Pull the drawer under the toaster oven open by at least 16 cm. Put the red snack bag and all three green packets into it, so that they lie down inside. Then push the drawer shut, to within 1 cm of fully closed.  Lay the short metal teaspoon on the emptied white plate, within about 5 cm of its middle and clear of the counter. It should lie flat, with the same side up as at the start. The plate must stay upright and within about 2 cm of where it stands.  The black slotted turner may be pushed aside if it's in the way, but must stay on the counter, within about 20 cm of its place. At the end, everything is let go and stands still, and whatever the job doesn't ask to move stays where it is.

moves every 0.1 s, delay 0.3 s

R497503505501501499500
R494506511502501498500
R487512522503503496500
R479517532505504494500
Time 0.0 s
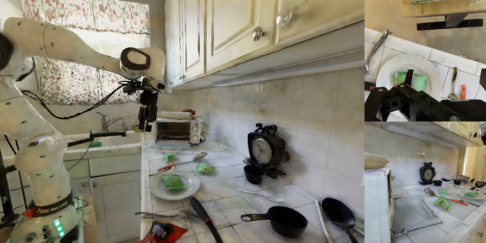C509 R459537403483596480446508584088e358466375

R475518536506505494500
R471518537506506493500
R470519537507506492500
R469520538507507492500
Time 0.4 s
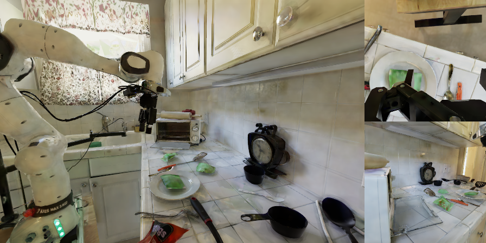C509 R456541410486597482448508585088e356467375

R474516529506506493500
R474516529507506493500
R474517531507506493500
R472519535508506493500
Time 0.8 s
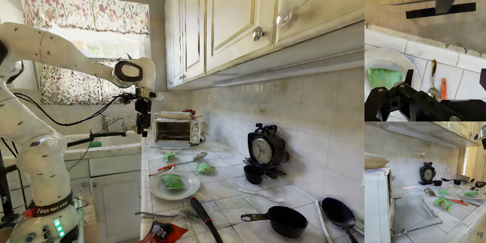C509 R450547421491599487452507587088e351468372

R475515529506505494500
R474516529506506494500
R474516531507506493500
R472518535507507493500
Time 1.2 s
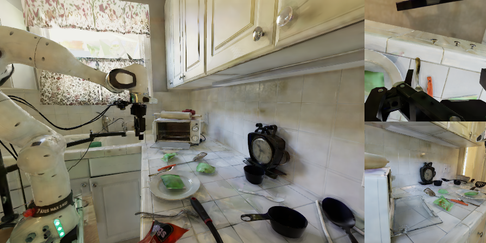C509 R444553431497600493455505589088e346470370

R476515528506506494500
R476516528506506494500
R476517529507506494500
R474519533507506493500
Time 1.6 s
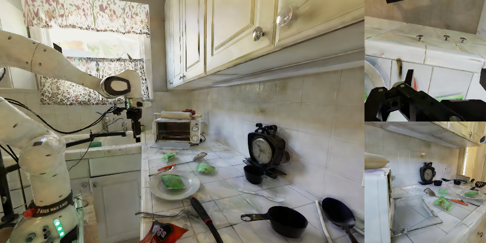C509 R438558442503600498460503592088e343472368

R477515527506506494500
R477517527506506494500
R478518528506506494500
R477521532507507493500
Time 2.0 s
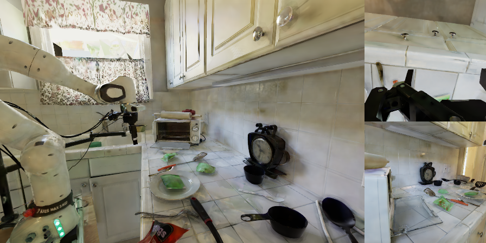C509 R432563450508600503463500593088e341473367

R480518525506506494500
R481521526506506494500
R483523528506506494500
R482527532507507494500
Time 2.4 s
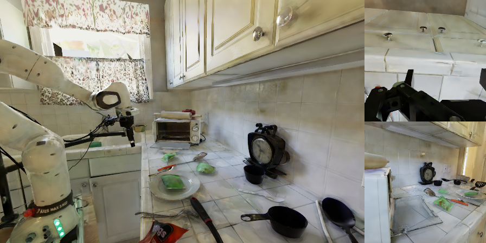C509 R427569459515599508467498594088e340473367

R484524526505506496500
R485527527505505497467
R487529529505505497467
R487533532505505496469
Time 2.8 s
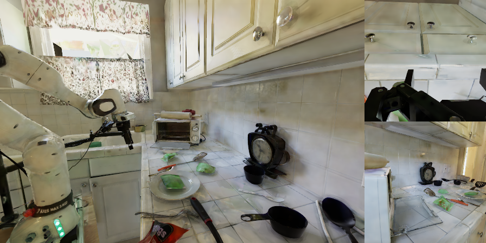C509 R422576469524596513471494596087e340472370

R489529526504504497480
R492532525503504498490
R496533525503503497500
R497537528502503496500
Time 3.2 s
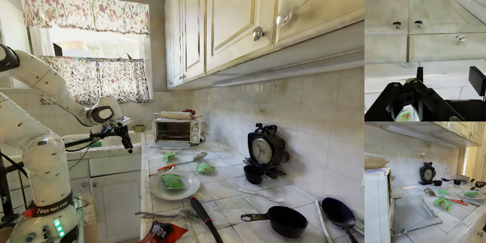C509 R417584477528594517473490596054e343470378

R498532523501502497500
R498534524502502498500
R500532526502502498500
R501530525502502498500
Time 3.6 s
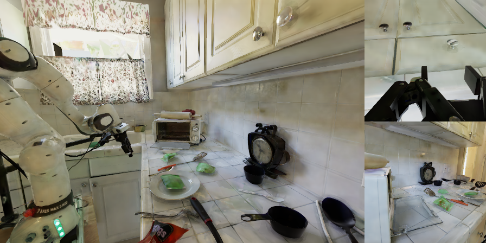C509 R416593483532593519474489596054e347469388

R501528523
R502523521502502500500
R503519518502501499500
R503515515
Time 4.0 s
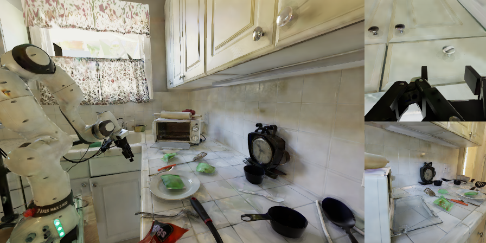C509 R415603489535591521474488596054e351469402

R503512512502501498500
R503509510
R504508509
R506507508500501497500
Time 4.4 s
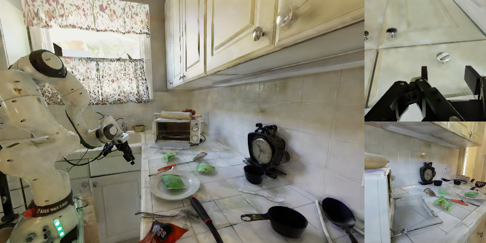C509 R415608493535591522474486596054e353470410

R507507508500501496500
R508506507500501496500
R508504505500501496500
R508502504500501496500
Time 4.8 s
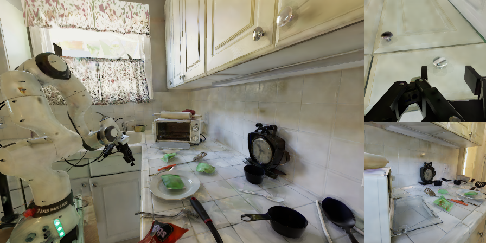C509 R414611494534591523474485596054e354471413

R508501503500501496500
R508500503500501496500
R508500503500501496500
R508500503499501496500
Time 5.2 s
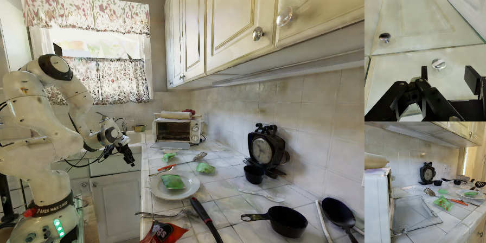C509 R414612495534591524475485595054e354472415

R508500502499501496500
R506500502499501497500
R504500501
hold
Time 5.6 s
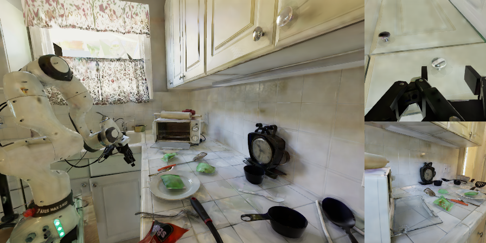C509 R415612495536590523475485596054e352473417

hold
hold
hold
hold
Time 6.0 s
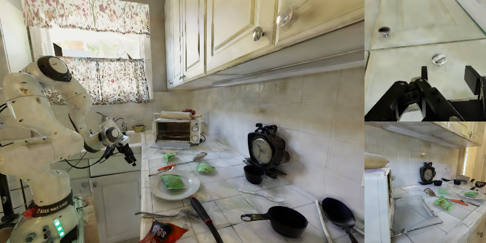C509 R416612496538589523475486596054e351474418

R498500499
R498500499
R498500499
R498500499
R498500500
R498500500
R498500500
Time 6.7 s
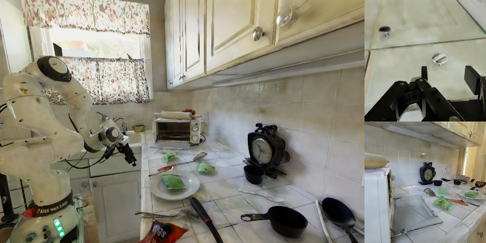C509 R416612495539590522475487596054e351474418

hold
hold
hold
hold
hold
